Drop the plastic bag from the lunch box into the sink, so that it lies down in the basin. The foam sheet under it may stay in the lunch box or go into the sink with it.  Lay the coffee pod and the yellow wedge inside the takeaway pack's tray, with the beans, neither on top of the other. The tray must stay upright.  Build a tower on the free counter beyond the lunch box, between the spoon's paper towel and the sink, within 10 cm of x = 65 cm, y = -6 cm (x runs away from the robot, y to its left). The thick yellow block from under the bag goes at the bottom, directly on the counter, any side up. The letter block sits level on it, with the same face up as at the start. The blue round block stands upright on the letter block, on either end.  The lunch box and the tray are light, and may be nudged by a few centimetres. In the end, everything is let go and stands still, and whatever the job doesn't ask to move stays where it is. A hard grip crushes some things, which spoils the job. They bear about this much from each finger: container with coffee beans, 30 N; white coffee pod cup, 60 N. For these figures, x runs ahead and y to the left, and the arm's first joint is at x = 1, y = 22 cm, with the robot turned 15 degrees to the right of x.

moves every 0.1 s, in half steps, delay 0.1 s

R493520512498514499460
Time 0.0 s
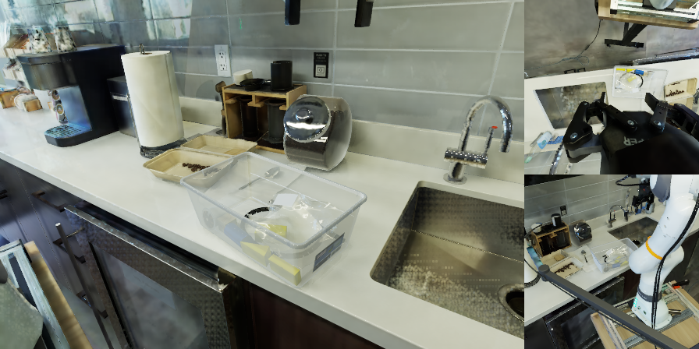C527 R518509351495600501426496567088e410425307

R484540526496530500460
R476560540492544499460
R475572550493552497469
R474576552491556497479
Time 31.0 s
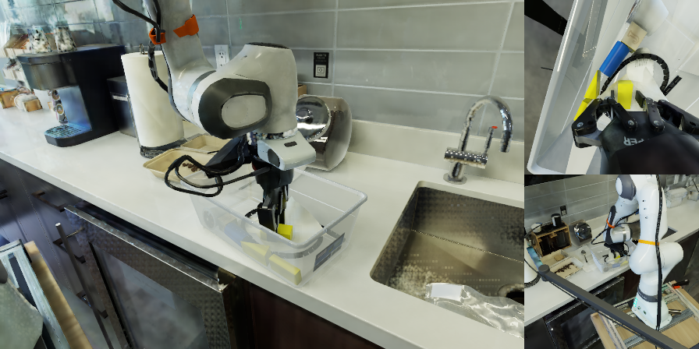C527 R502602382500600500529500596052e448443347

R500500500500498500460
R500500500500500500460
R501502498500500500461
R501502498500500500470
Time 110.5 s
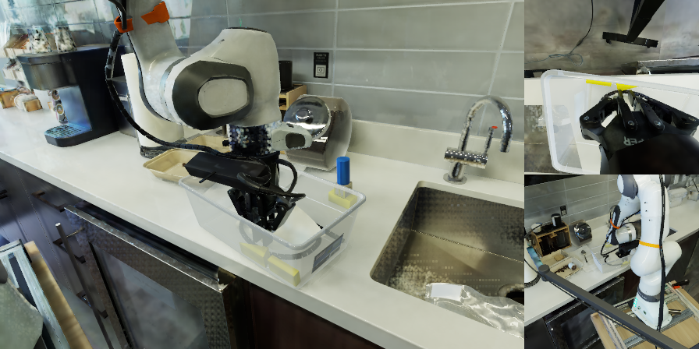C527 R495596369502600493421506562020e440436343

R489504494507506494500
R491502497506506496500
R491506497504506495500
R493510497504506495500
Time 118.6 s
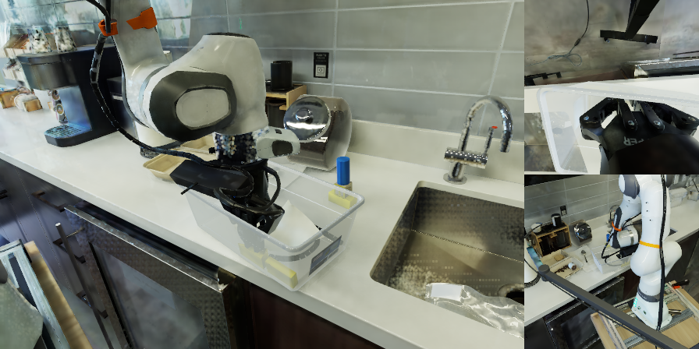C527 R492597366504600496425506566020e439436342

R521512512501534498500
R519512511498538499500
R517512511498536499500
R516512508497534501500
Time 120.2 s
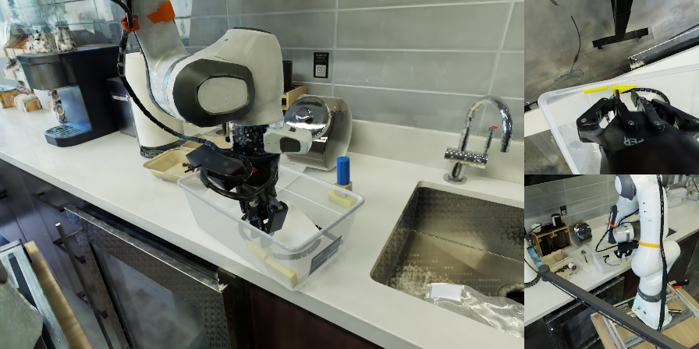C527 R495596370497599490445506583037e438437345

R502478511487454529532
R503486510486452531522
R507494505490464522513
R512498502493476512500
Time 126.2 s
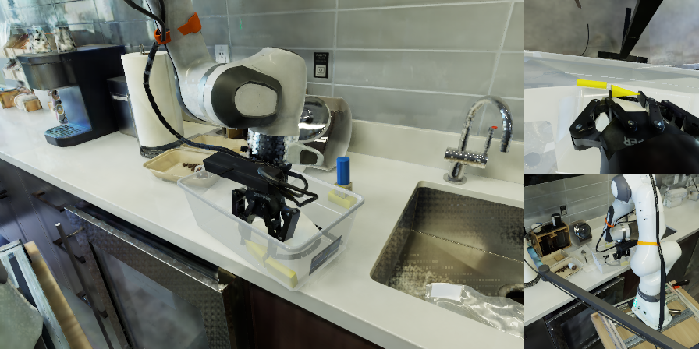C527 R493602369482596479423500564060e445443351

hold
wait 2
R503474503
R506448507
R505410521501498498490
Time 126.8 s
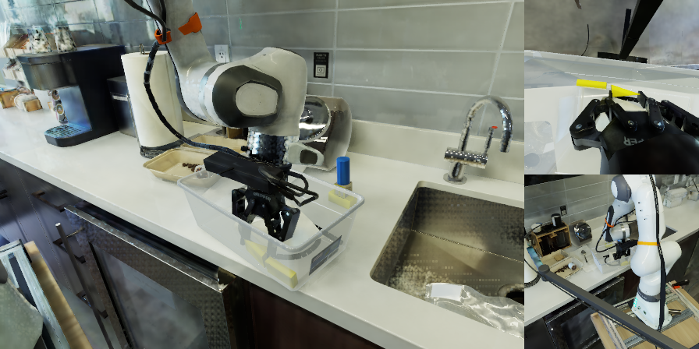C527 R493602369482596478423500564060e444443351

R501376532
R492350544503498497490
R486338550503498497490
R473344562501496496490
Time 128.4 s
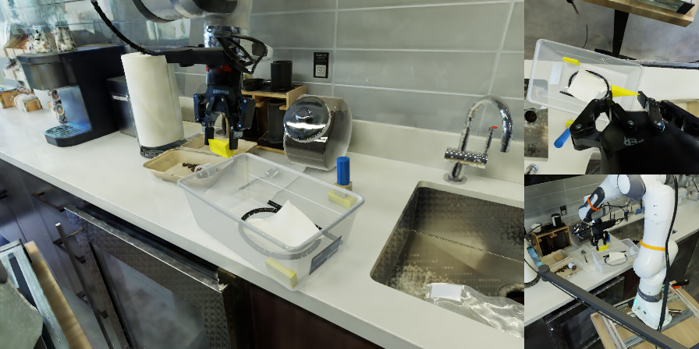C527 R475563406486596476416501554060e426431342

R458502568501502503490
R455500571
R448500581501502503490
R459498564
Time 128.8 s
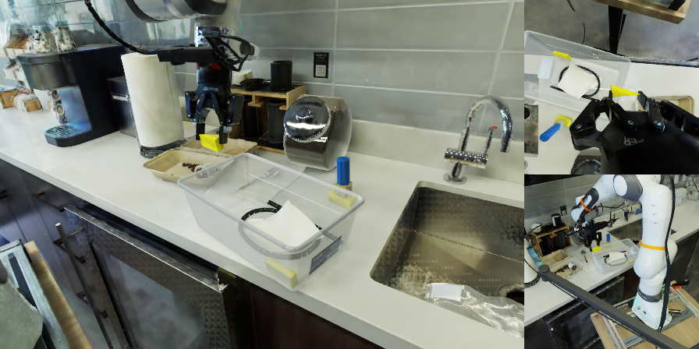C527 R469564415487596476415501552060e426433346

R458498568501502503490
R456500571501502503490
R448498581501500503490
R458500566
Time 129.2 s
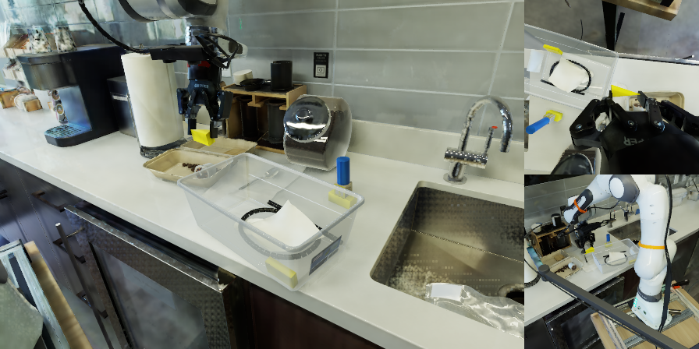C527 R463564424487596476413501550060e425435350

R455500569
R456502573501502503490
R450502582
R460502566
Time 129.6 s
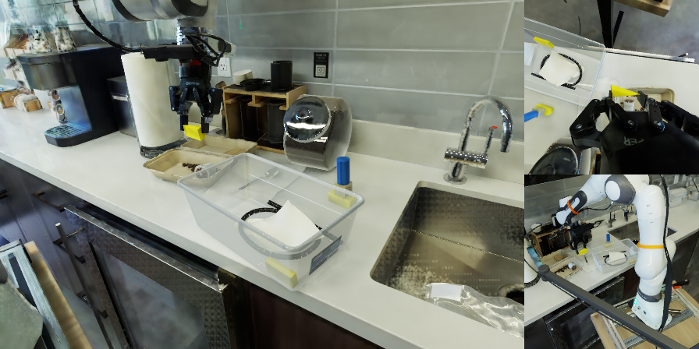C527 R456564434488596475412502548060e424437355

R458512568501502503490
R457520569
R450528577500502504490
R449544579
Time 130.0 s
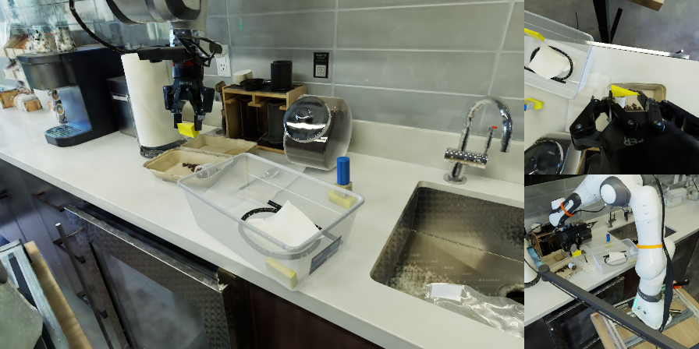C527 R450566443489596475411502546060e424441361

R452556578500502504490
R456566573
R462576567
R467584565502504501490
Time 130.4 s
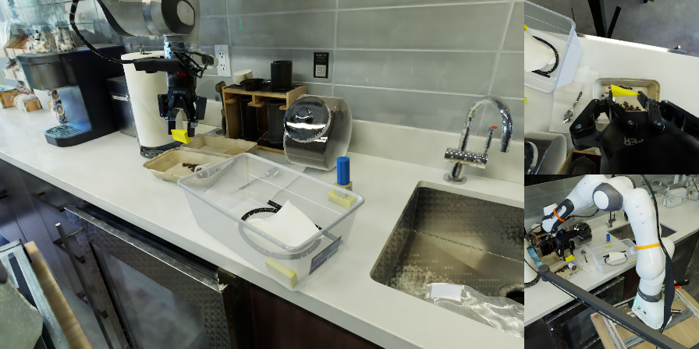C527 R443574451489596474410501544060e424448369

R472588564
R480564552504504501490
R482564549506504502490
R484558548506504500490
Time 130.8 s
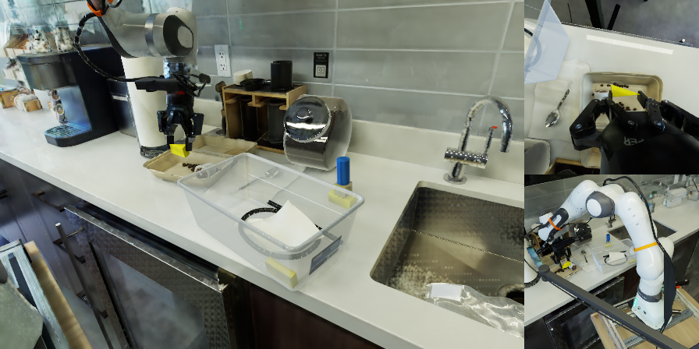C527 R439585457489595472410502543060e424456377

R484556548506506500490
R483554545506506500490
R485542539506506500490
R490536533506506500490
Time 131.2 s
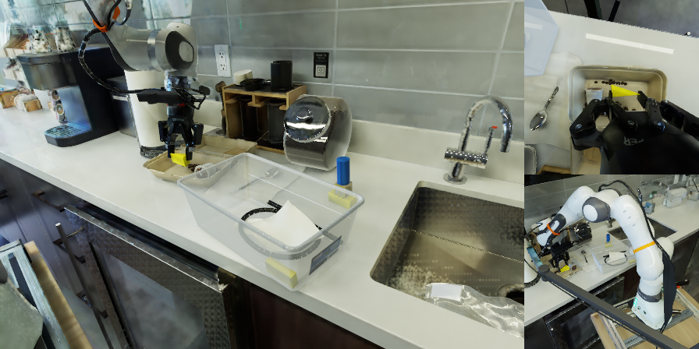C527 R437594460489595472410502543060e424462382

R494530528506506500490
R497524525506506500490
R496522522506506500490
R496520522506506500490
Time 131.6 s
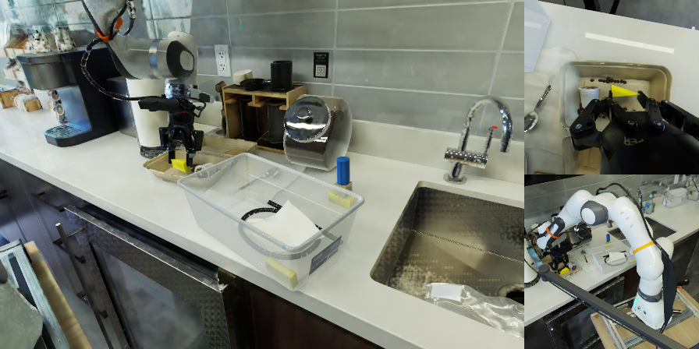C527 R437598461489595472410502543060e424466384

R496520522506506500490
R494520521506506500490
R494516521506506500490
R495510519506506500490
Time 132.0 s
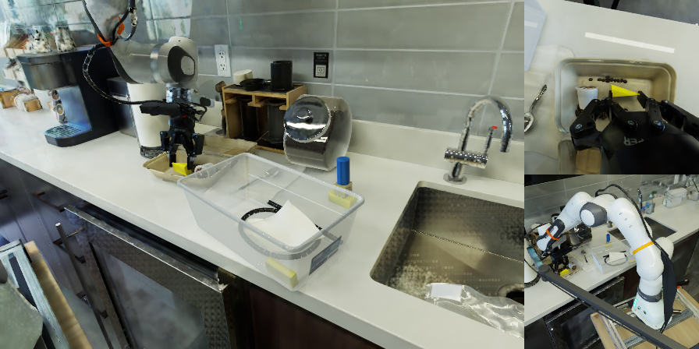C527 R437601462489595472410502543060e424467385

R495506519506506500490
R495502519506506500490
R496500518506506500490
R496500518506506502490
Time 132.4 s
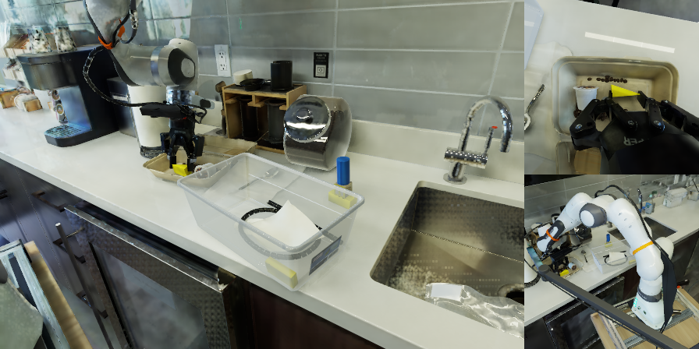C527 R436602462489596473410502543060e424468385

R497500514506504502490
R497500509
R499500504
hold
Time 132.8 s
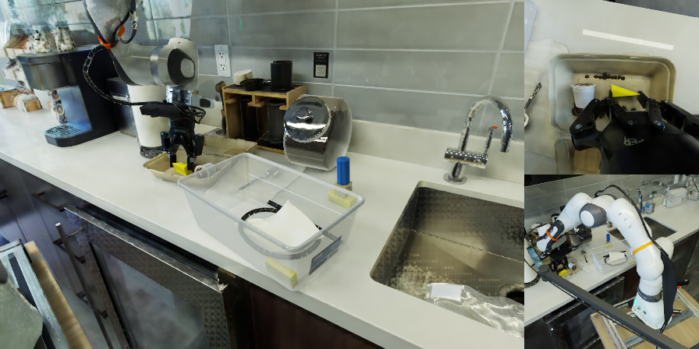C527 R436602464488596475410501544060e424468385

hold
hold
hold
hold
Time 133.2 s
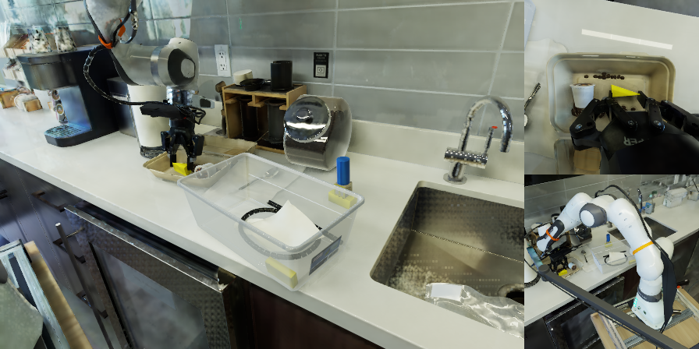C527 R436602464488596476411500545060e425468385

hold
hold
hold
R501500498498500499514
R501500498498500499513
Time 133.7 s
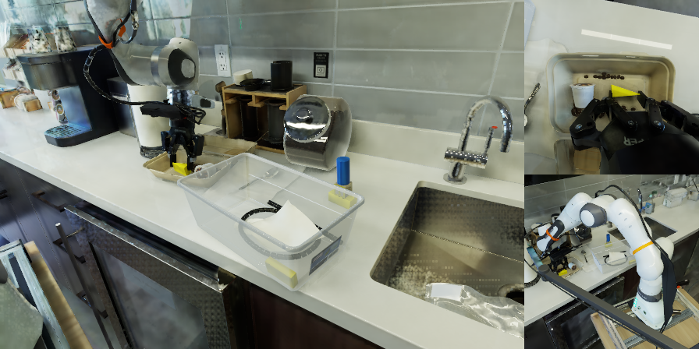C527 R436602464488596476411500545060e425468385

R501498498498500499513
R501496498500500500507
R501468498
R501442498
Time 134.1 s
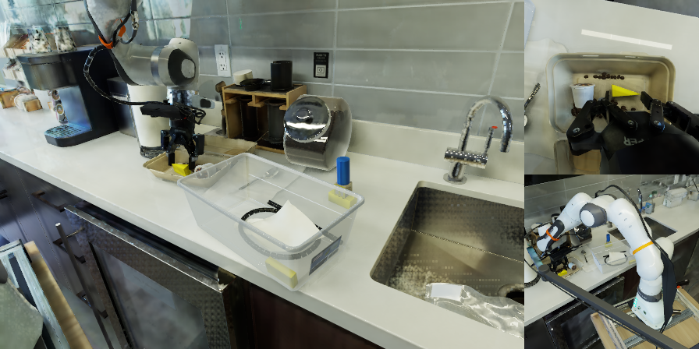C527 R436602464487596476411500545073e425468385

R502408490498500499515
R502380477498500499515
R503364452497500501512
R503360429
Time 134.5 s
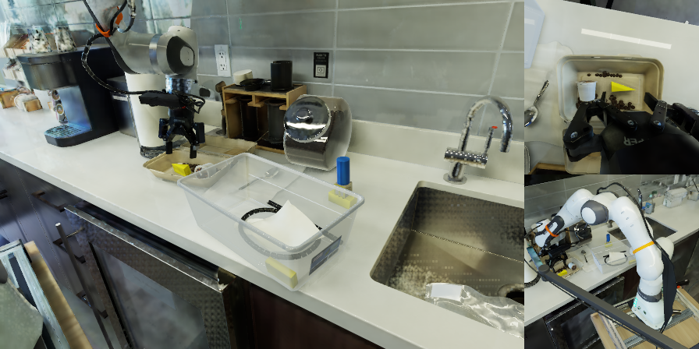C527 R436593466488596477411500545087e424463382

R504360410
R503362401
R499400416
R498436437
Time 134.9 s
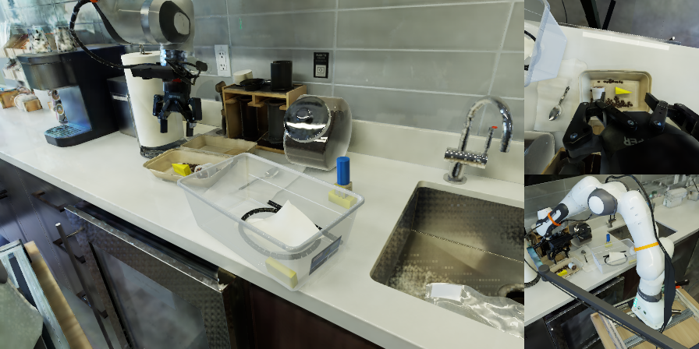C527 R438575459488596477411500546088e423451373

R496470454
R495488466
R496494475
R499492480
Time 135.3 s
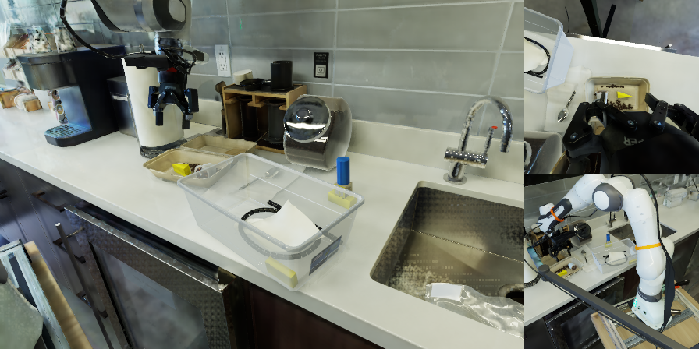C527 R437570454487596476411500547088e422446368

R501488485
R502488490
R502490494
R501494496
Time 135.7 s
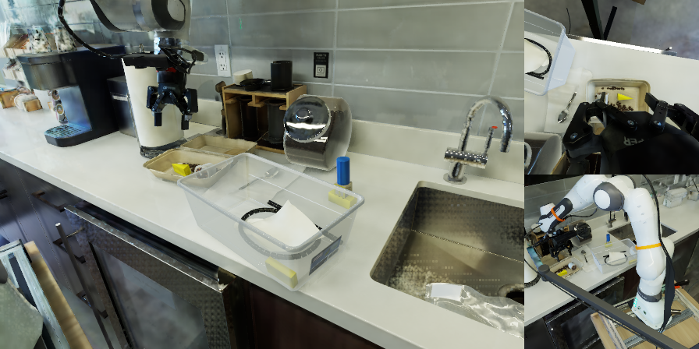C527 R437569452487596476411500545088e422445367

hold
hold
R499504502
R499504502
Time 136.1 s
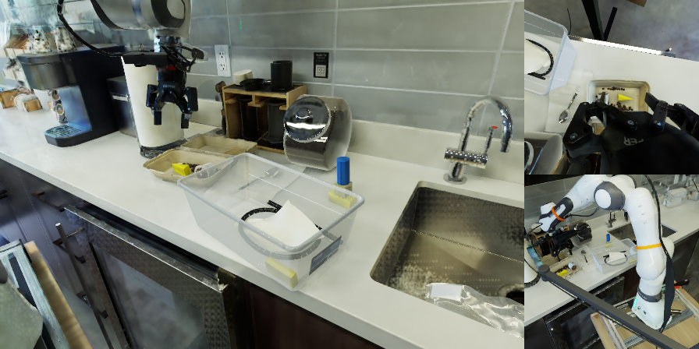C527 R437568452487596476411500545088e422445366

R499502502
R499502502
R499502502
R499502502
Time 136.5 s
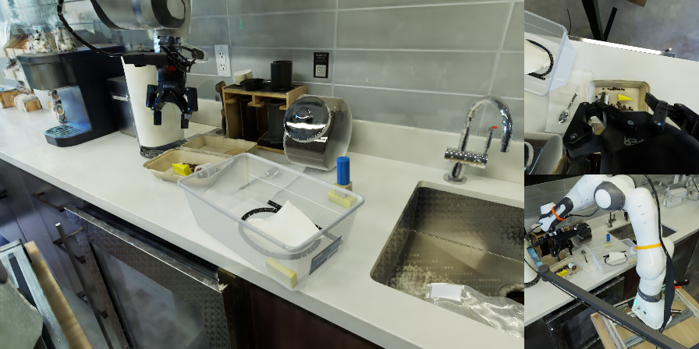C527 R437568452487596476411500545088e422445366

hold
hold
hold
hold
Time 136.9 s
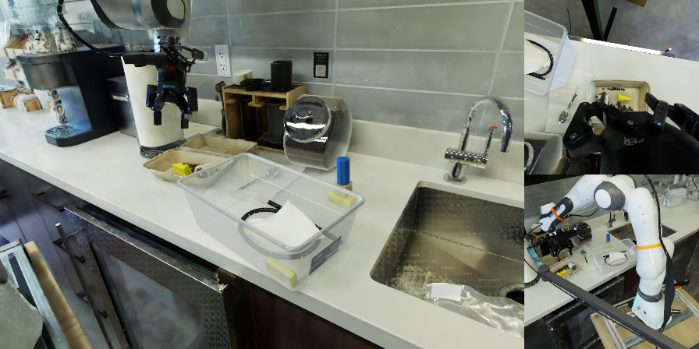C527 R437568452487596476411500545088e422445366

hold
hold
hold
hold
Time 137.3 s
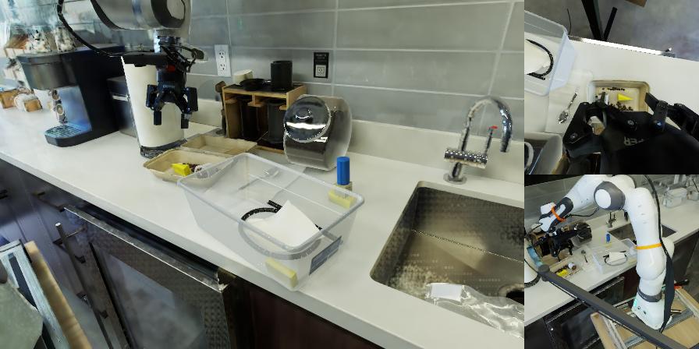C527 R437568452487596476411500545088e422445366

done
